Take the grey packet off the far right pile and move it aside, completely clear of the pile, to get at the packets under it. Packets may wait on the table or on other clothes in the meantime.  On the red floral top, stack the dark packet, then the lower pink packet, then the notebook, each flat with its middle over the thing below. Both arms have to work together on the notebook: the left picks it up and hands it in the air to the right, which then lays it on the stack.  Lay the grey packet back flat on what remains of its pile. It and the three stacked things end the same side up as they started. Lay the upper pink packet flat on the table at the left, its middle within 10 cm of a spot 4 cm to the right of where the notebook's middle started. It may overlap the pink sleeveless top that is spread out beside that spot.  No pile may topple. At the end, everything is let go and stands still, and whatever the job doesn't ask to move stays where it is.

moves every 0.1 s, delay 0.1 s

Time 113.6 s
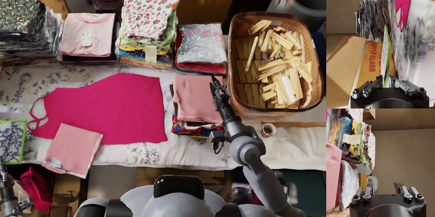C565 R549719382473507596499400507046e617763252 L325793325460503591503600498015e422758204

L507483505
L501496500
L500496500
L500495500
L500495501
L500496500
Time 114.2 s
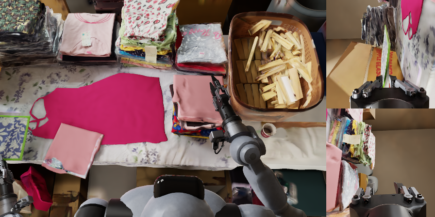C565 R549719382473507596499400507046e617763252 L329787327463502593502600499015e422755201

L500498500
hold
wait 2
L506499509e499501501
L523497532500505500490e496503507
L550494564500511500490e490506514
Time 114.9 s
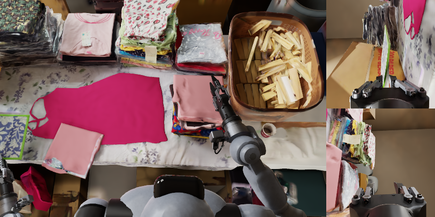C565 R549719382473507596499400507046e617763252 L330786329463501593502600500015e421756203

L577485590501516500490e484508522
L605475604501520500490e480508527
L628465605502522500490e478508532
L586474563502515500490e486505521
L597469554502516500490e485504523
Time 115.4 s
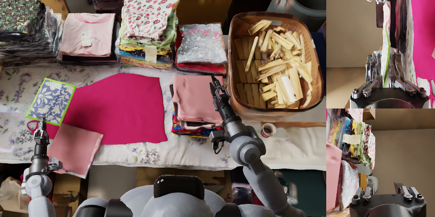C565 R549719382473507596499400507046e617763252 L374777372490500600503600500015e414759213

L626464556500519501490e479502530
L604463541503516501490e485502524
L602462525503515501490e485501524
L624464517500518501490e481498530
L600463510502516500490e486499524
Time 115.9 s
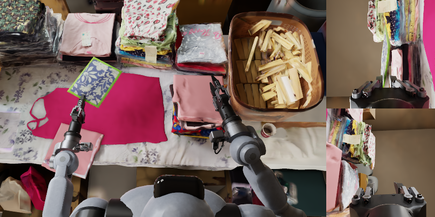C565 R549719382473507596499400507046e617763252 L424763391516500599502600500015e406760225

L588466497501514500490e487497522
L599471487498514501490e483494526
L614459475501518500490e482493529
L589469470500515500490e486493524
L562481473499511501490e489494517
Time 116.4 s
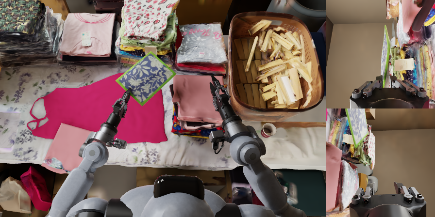C565 R549719382473508596499400507046e617763252 L474746386541500591502600499015e399758238

L536488482499506501490e494496511
L514495493e497498505
L503498499
hold
hold
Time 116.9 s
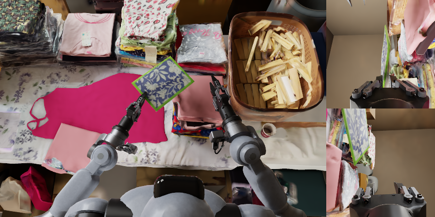C565 R549719382473508596499400507046e617763252 L487742380548501588501600498015e396756242

hold
R494504501501498499500e499501497
R479517502503492498500e496503490
R460536499503484498500e493506481
R447552490502479500500e491506475
R443555479501477504500e490506473
R450550473500480505500e491504476
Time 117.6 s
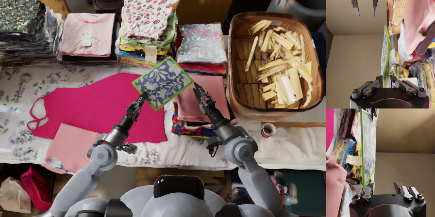C565 R531731378450501586497400499046e615765245 L487742380548501588501600498015e396756242

R469534480499487504500e494502484
R488517491499495502500e498501493
R499505499
R500502500
hold
